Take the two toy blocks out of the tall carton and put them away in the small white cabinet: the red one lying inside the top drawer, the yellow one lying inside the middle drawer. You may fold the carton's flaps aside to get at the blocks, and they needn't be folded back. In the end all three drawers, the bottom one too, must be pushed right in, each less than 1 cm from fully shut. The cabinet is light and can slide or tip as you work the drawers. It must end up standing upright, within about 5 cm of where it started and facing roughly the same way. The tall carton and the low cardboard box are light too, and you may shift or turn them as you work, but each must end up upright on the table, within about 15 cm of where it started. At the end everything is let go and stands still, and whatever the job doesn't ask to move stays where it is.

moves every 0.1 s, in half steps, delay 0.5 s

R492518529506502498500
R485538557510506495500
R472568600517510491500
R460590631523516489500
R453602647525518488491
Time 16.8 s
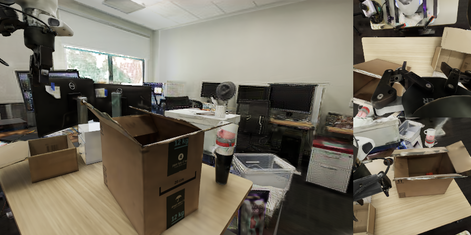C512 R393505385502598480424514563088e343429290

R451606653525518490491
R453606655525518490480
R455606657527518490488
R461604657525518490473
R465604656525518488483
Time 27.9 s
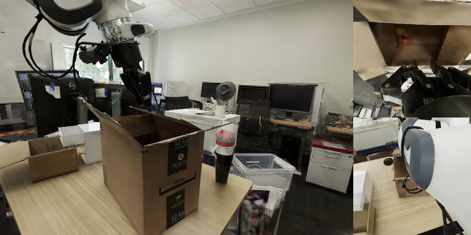C512 R477515376527593524437498578041e361426301

R504502494
R498498494
R494496494
R494496496
R494496496
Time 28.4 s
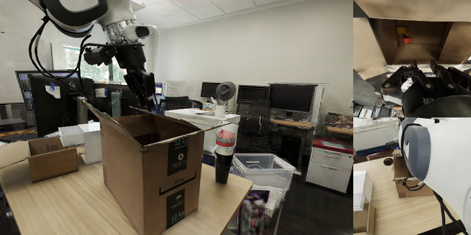C512 R480516376527594522437499578041e363426303

R494498496
R494498496
R494498498
R494498498
R496498498
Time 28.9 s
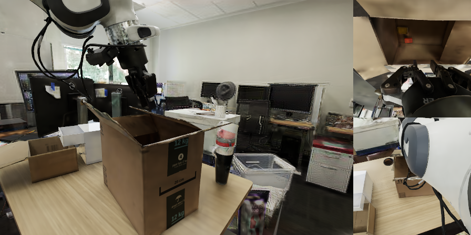C512 R481516376527594521438500578041e364426304

R496500498
R496502498
R496504500
R498504500
hold
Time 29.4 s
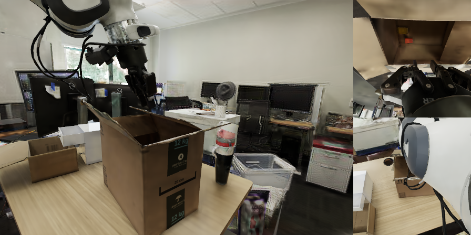C512 R480515376527594521438500578041e363426304

hold
hold
hold
R502532502
R502566502
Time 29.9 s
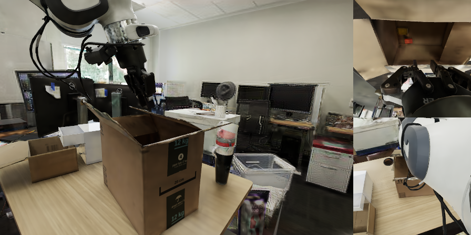C512 R480516376527594521438500578041e363426304

R513592509
R525610517500502500500
R548566533
R565520546
R573460556
R578420559
R582412565
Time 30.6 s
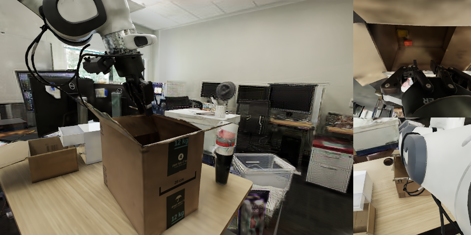C512 R479523375527594520438501579041e365426305

R589418573
R601448584
R612478593
R614512595
R612532593500496504500
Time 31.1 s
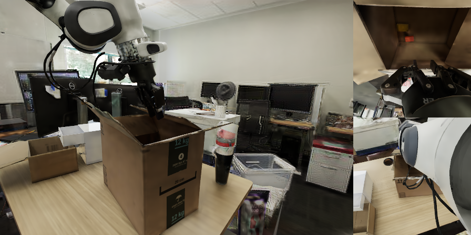C512 R487522381528594520439502579041e372427312

R561532552498494508511
R511524509499494512511
R454520461497498518528
R415516423497504522519
R412556411495516522528
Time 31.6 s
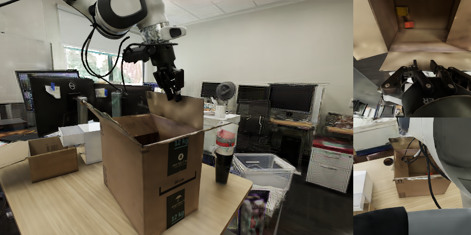C512 R502512392529594521441501580041e380429321

R418594411491528521518
R452636431487540515510
R485662455483546511500
R515672475484542505500
R533676486486538503500
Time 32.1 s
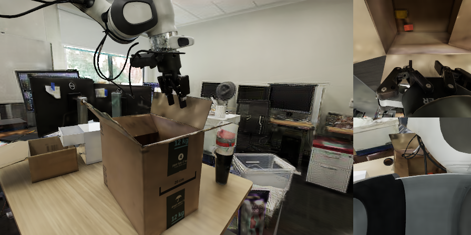C512 R501518390521596517442498581067e384431325

R542670495490528501500
R544662497492520500500
R542638499494512500500
R540618502498510500500
R537576508500506500500
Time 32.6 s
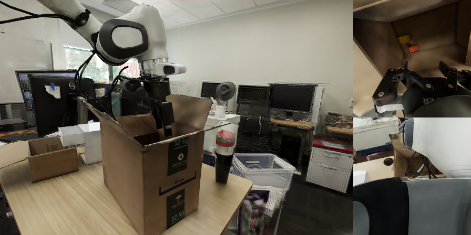C512 R493544377514599504466501594081e386432326

R531542512
R525518515
R521506515
R517506513
R515508511
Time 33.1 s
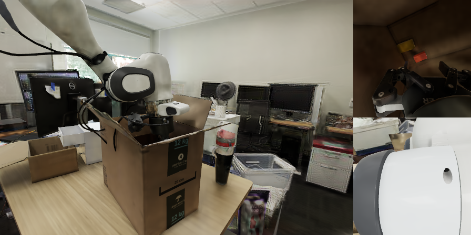C512 R496568375513599497474506596081e396439336

R513510509
R510510505
R506508504
R504504502
hold
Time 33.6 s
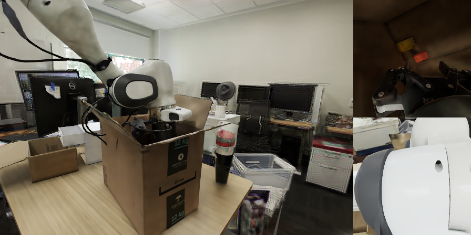C512 R498570376514599497475506597081e399442338

hold
R498496498
R498496498
R496498498
R496498498
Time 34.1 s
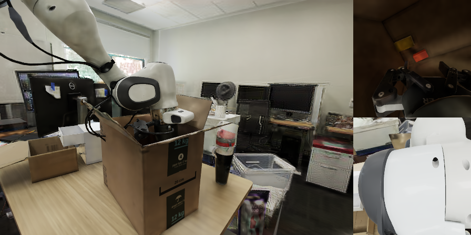C512 R500572377513599498476505597081e400443339

R496498498
R496498498
R496498498
R496498498
R496498498
R496498498
R496498498
R496498498
R496498498
R498498498
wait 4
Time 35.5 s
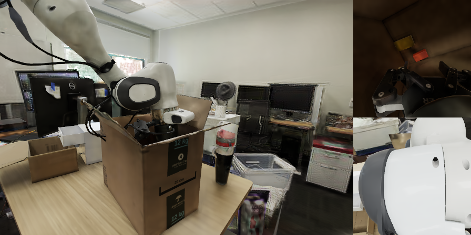C512 R500572377514599498475505597081e400443339

hold
R506524504
R510548505502500500500
R516572507
R523592509
R527594508
R531586510
R531574512
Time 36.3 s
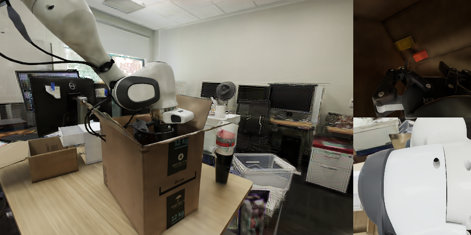C512 R499572377514599499475505597081e401444339

R529564512
R523556511
R517550509
R514538507
R514526507
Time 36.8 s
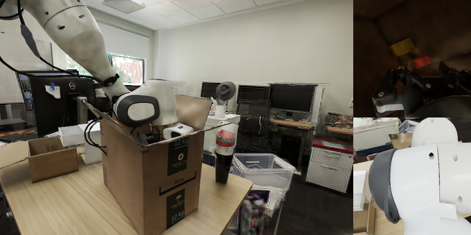C512 R500586377513599499475504597081e406449343

R515518509
R514518507
R512518507
R512518505
R510514505
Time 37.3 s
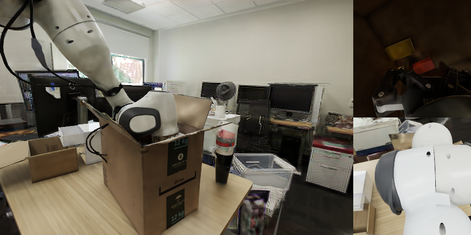C512 R501592377513599499475504597081e409453345

R506506504
R504500504
R500494502
R498492500
R498494500
